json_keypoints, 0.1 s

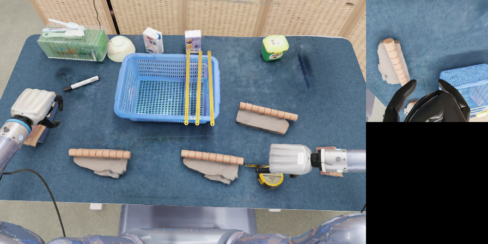R 235 -266 67, -35 3 -94, 10 99 -1, 89, tips -37 79 129, -49 152 135, -46 76 90, -56 72 72, -63 75 50. L 386 385 160, 12 -43 -89, 98 -10 18, 32, tips 22 94 113, 47 121 135, 39 78 83, 46 78 64, 56 80 46. Camera 18 2 826, 46 1 -89, 0 -100 -2
{"right": {"points": [276.8, -270.1, 179.6, 229.3, -320.8, 67.6, 240.4, -212.0, 67.0], "thumb": [-37.3, 79.2, 129.2], "index": [-48.9, 152.2, 134.9], "middle": [-45.8, 75.7, 89.8], "ring": [-56.0, 72.3, 72.1], "little": [-63.4, 74.6, 50.5]}, "left": {"points": [372.0, 436.9, 267.5, 411.5, 382.4, 164.8, 360.9, 387.6, 155.6], "thumb": [22.4, 94.2, 113.2], "index": [46.6, 120.8, 135.1], "middle": [38.6, 78.4, 82.5], "ring": [46.3, 78.4, 63.6], "little": [56.3, 80.3, 46.3]}}

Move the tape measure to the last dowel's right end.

{"right": {"points": [277.0, -270.4, 174.7, 229.1, -324.1, 62.4, 241.2, -208.3, 62.2], "thumb": [-37.1, 79.6, 128.9], "index": [-48.9, 151.6, 135.0]}, "left": {"points": [371.9, 436.7, 267.3, 413.4, 382.0, 165.0, 358.9, 387.7, 155.0], "thumb": [22.2, 94.5, 112.7], "index": [46.6, 120.0, 134.9]}}
